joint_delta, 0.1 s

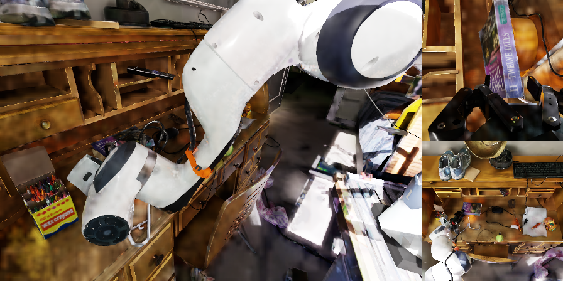R joints 17 66 2 -76 -101 113 51, 798 39 69, 64 -75 -19, -12 15 -98, 58. Camera 369 458 445, 25 -84 -48, -94 -32 7

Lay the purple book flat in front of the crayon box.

R498498500497497507500460
